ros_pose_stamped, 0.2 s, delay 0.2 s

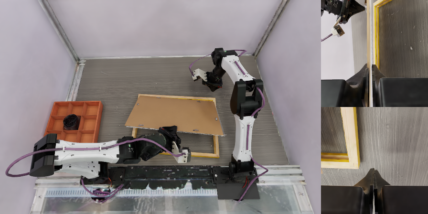R 444 -251 61, 0 25 -97, 100 -5 -2, 0. L 150 -30 204, 53 -75 -39, -53 6 -85, 6. Camera -172 15 954, 50 2 -87, -1 -100 -2
right_pose: {position: {x: 0.4438, y: -0.2512, z: 0.0609}, orientation: {x: -0.721, y: -0.681, z: -0.086, w: 0.093}}
right_gripper: {position: 0.0000}
left_pose: {position: {x: 0.1498, y: -0.0299, z: 0.2042}, orientation: {x: -0.408, y: 0.727, z: -0.550, w: 0.057}}
left_gripper: {position: 0.0056}

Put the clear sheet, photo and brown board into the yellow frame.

left_pose: {position: {x: 0.1527, y: -0.0335, z: 0.1881}, orientation: {x: -0.423, y: 0.732, z: -0.529, w: 0.080}}
left_gripper: {position: 0.0004}
